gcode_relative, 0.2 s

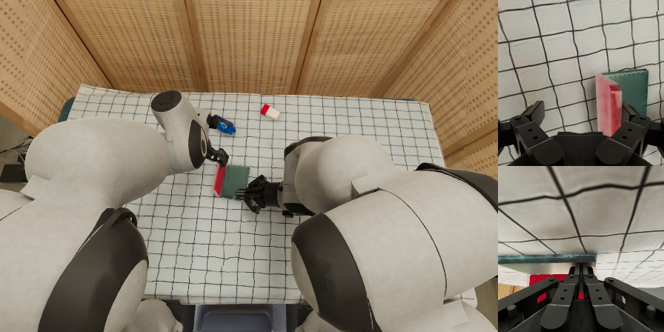R 389 6 25, 17 80 -57, -98 21 0, 1. L 478 114 67, -2 -17 -99, -20 -96 17, 85. Camera 140 -12 874, 38 0 -93, 3 -100 1

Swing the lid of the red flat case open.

T1 G91 G1 X0.0 Y0.0 Z0.0 A0.0 B0.0 C0.0 S0.3
T2 G91 G1 X0.2 Y2.2 Z-0.1
